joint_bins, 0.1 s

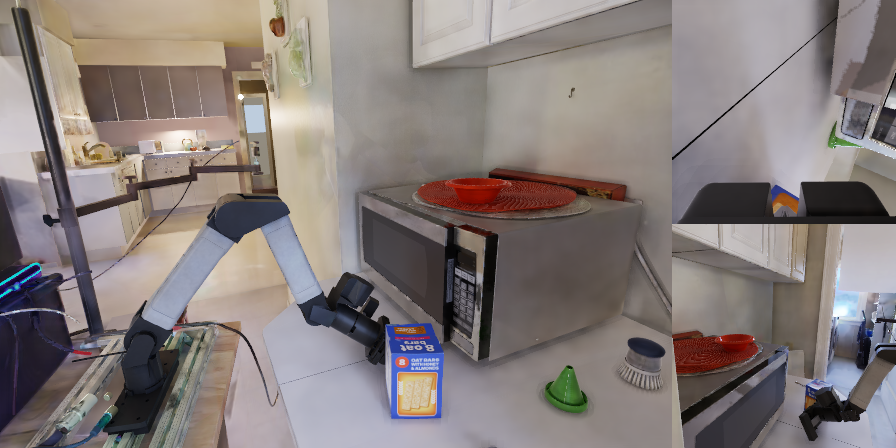R joints 10 132 60 37 21 -84, 516 -10 32, 82 -22 -53, 54 1 84, 0. Camera 295 -607 519, 12 95 -27, 99 -14 -5

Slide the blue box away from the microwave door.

120 127 127 129 119 123 0
